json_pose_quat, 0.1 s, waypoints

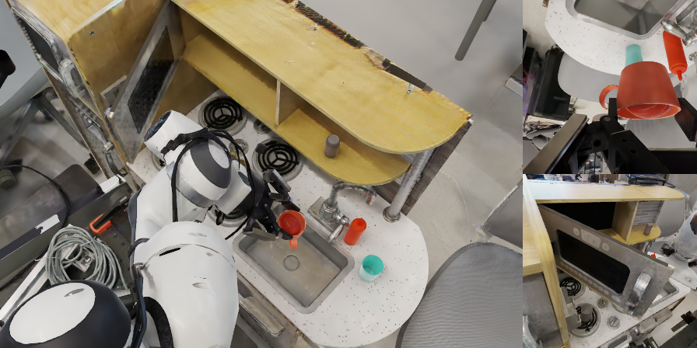R 551 -148 215, 34 -60 -72, 87 49 1, 57. Camera 236 -397 1149, 33 35 -88, 72 -69 0
{"arm": {"position": [0.551, -0.148, 0.215], "rotation": [0.322, 0.469, 0.802, -0.185], "gripper": 0.057}}

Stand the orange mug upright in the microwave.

{"arm": {"position": [0.571, -0.103, 0.260], "rotation": [0.359, 0.352, 0.852, -0.148], "gripper": 0.017}}
